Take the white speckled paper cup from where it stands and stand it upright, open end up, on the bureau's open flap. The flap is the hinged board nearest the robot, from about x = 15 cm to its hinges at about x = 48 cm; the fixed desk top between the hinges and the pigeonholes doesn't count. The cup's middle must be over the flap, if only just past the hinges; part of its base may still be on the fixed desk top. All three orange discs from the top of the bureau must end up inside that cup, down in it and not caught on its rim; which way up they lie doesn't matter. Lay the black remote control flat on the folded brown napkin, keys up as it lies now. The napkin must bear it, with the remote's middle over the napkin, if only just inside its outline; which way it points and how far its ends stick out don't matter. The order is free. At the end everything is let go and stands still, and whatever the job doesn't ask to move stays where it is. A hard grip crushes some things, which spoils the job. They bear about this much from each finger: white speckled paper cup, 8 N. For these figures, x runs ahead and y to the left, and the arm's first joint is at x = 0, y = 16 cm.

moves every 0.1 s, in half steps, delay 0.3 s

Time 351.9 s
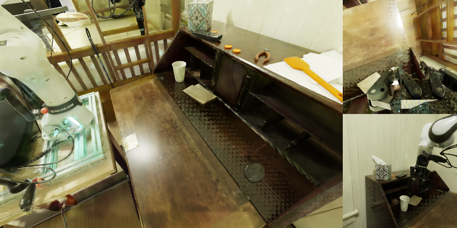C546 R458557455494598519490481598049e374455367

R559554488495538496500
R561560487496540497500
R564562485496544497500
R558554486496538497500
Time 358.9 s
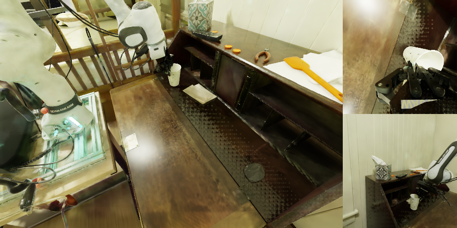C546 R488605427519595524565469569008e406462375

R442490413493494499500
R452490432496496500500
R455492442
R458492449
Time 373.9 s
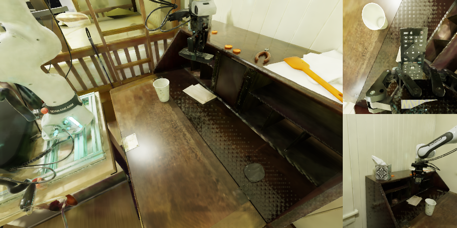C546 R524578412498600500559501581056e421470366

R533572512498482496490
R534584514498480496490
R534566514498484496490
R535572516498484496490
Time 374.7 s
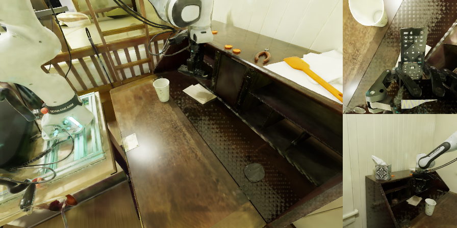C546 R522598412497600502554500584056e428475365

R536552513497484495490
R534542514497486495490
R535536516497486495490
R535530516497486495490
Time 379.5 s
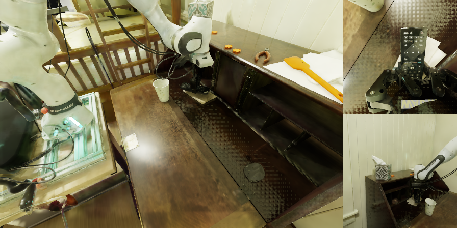C546 R525625412497600500544501590056e441488368

R528516510502502495519
R528516510502500495519
R525518510500500496511
R520494508
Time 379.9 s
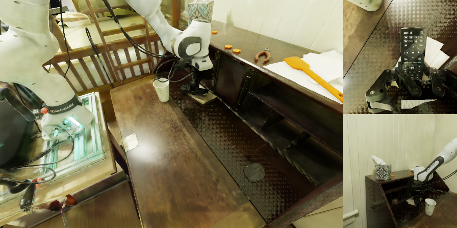C546 R524628412497600500544501590056e442490368

R512466505
R505416504
R496374500
R485340497
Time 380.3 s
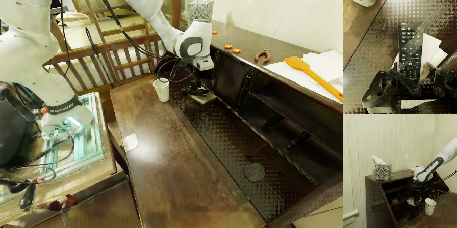C546 R527628413499600501543500590075e443491368

R475320495
R469316491500498504488
R465322489500494504488
R467330488501490502492
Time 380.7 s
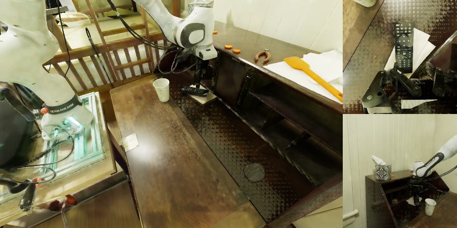C546 R531613415502600500545499590075e438485369

R471336488500486500500
R496346484499484498500
R519354479499484498500
R555376476499484498500
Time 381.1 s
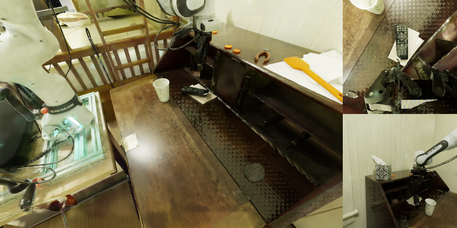C546 R531587414505600499544499590062e427475369

R584396471499484498500
R595430470500486500500
R598460472499486503500
R591484480499486503500
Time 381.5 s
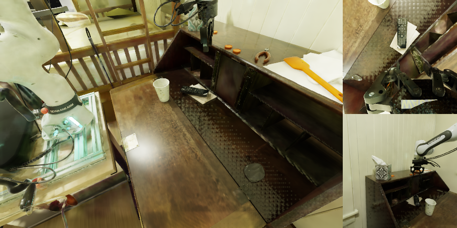C546 R537565411510599497539499592063e422470369

R575496489500488504500
R564500494498490505500
R552496496498490505500
R545494495497490504500
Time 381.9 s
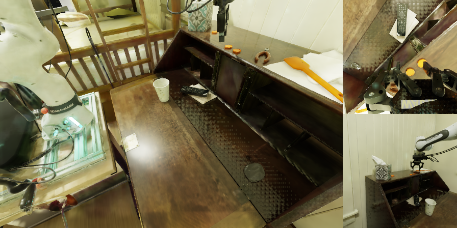C546 R550557406513599497536498593063e428475369

R537494497499490503500
R529494494499492503500
R522496495500492504500
R520496494498492505500
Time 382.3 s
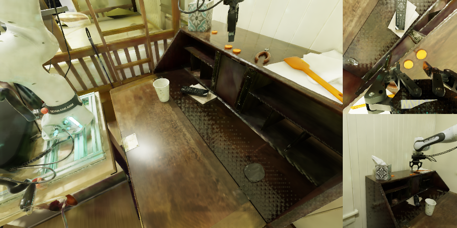C546 R558557405513599497535499594063e434481369

R518496495498492505500
R518496495497492504500
R514498497499492503500
R507498496500492504500
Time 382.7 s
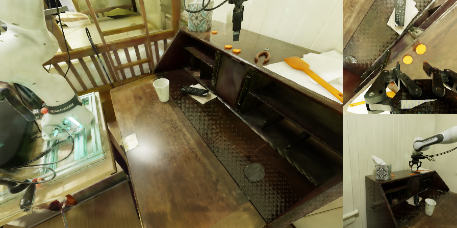C546 R562556405514599497534498594063e438485370

R501498497498492505500
R496498497498492505500
R496498500498492505500
R495498498498492505500
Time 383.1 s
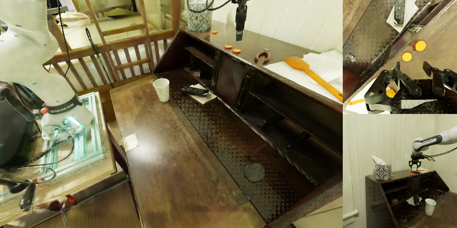C546 R565556404514599497534498594063e439487371

R496498497499494503500
hold
hold
hold
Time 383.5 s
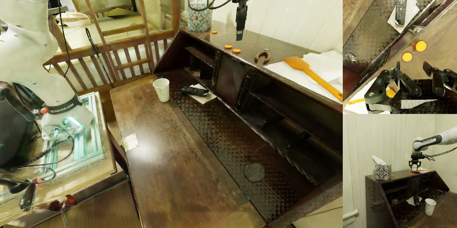C546 R565556404513599496532499595063e440488371

hold
hold
R500524500501500502493
R502548499501500502493
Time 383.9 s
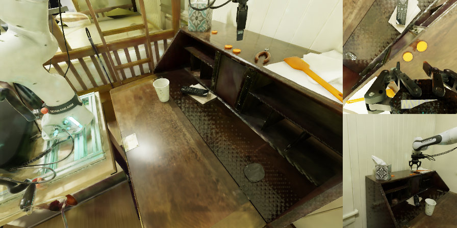C546 R565556404513599496531500595063e440488371

R504564498500500500495
R506570499
R507556501
R505542502
R504526500
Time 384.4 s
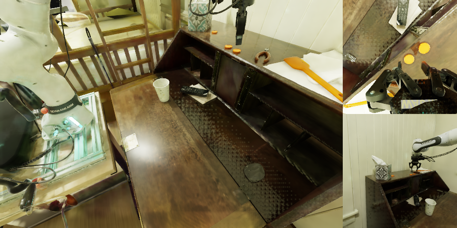C546 R565561403511599496531501595055e441490371

R504518500
R504518498
R502518499
R502516499500500496460
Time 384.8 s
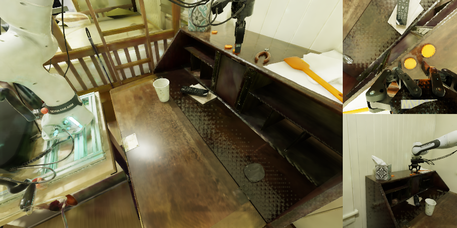C546 R566568403510599496530500595055e443492371

R503512501500500496460
R500512500501500497460
R495516496499502498460
R495518491499502498469
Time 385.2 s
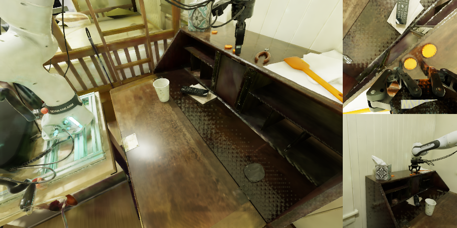C546 R566569404511599497530500595047e443492371

R495518491499502498470
R489492492499502498470
R486466494500502500470
R449440497500500500490
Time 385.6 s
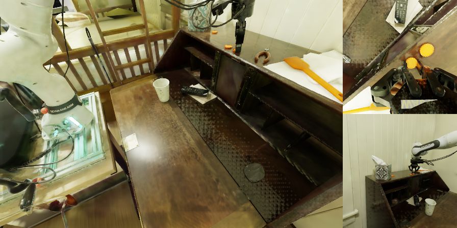C546 R567568405512599497530499595030e443492371

R412416500499496503490
R383430504500494504490
R364454502501492506490
R356482500502492508490
R381500496503492505490
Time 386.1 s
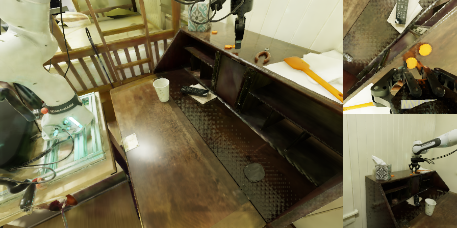C546 R564563405513599496529500596030e440488371

R385510496502492504490
R386514497504492503490
R379516501504492503490
R397510501504494500490
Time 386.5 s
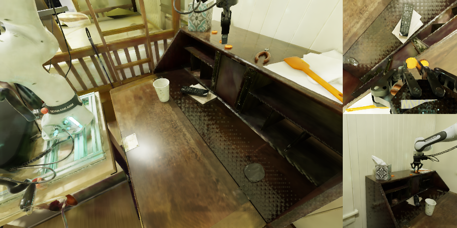C546 R549559405509599496525502597030e429476370

R394510500504494500490
R392510499504494500490
R384516501504494500490
R401512499
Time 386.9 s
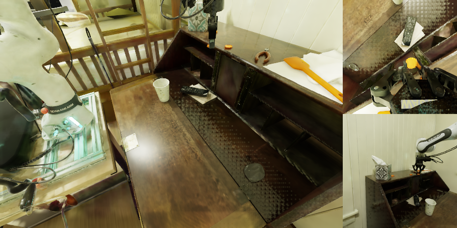C546 R537562406507600497521502598030e421469369

R399514500502496499490
R396516499502494499490
R390520500504494498490
R405516499504496498490
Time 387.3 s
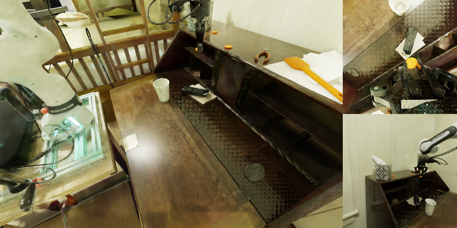C546 R525565406505600497518502598030e412464369

R403518496503496496490
R400520497503496496490
R394524498504496498490
R409518497
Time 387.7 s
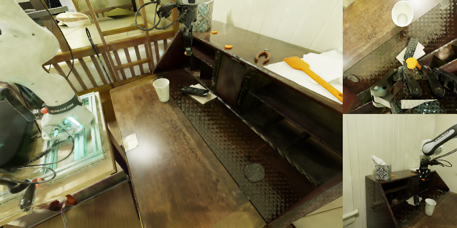C546 R512569407503600498515502599030e404461370

R407520498501496497490
R405524499503494496490
R398532503503494496490
R412526500
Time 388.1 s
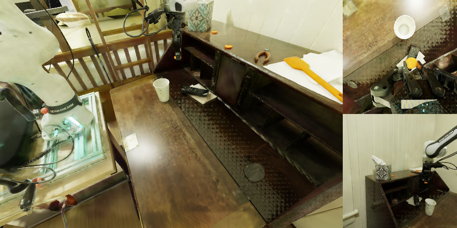C546 R502573407501600499513501599030e397459371

R419536499501496497490
R425546498503494496490
R428556499504494498490
R436552497504494498490
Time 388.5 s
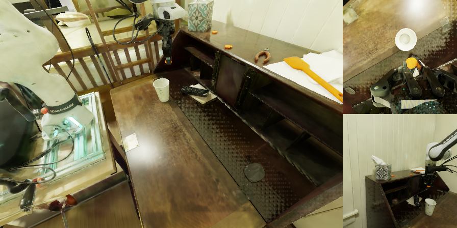C546 R490577408500600499509501600030e389457372

R452548498
R467542497
R477536498503498496490
R482534500
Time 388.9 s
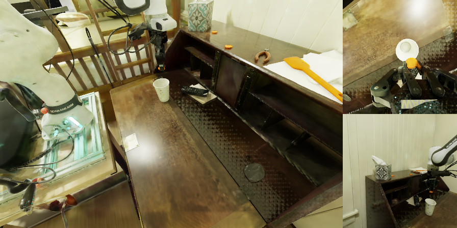C546 R481586408498600500505501600030e386457372

R486532503
R489530505502498499490
R489528505
R491526505
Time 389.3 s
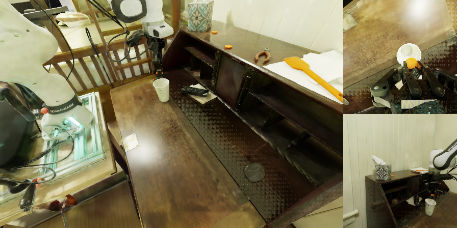C546 R478591407499600500504500600030e387457372

R492526502
R492522502
R494518501
R496512500
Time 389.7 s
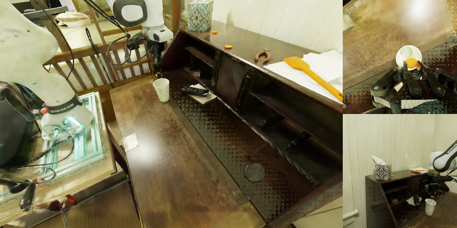C546 R477594408498600500503500600030e389457372

R496508500
R495506498
R495506498
R495504498
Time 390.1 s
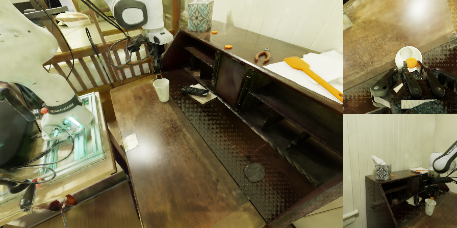C546 R476596408497600501503499600030e391457372

R495502496
R500500496
R502496495
R502496495
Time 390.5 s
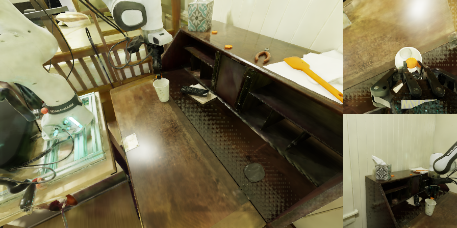C546 R476597409498600501502499600030e391457372

R500496496
R501496497
R499496498
hold
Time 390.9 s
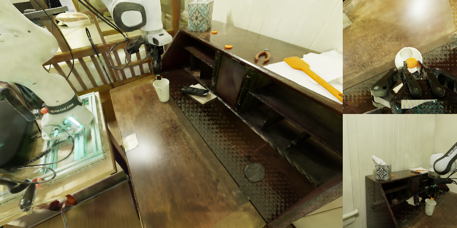C546 R476597408499600501502499600030e391457372

hold
hold
hold
hold
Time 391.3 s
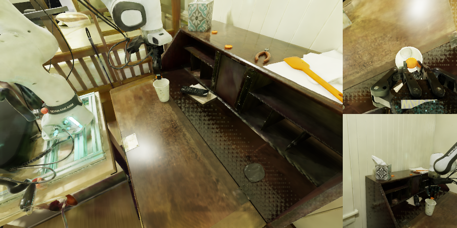C546 R476596408499600501503499600030e390457372

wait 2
R504516503
R508534503
R510552506
R513568509
R513576512
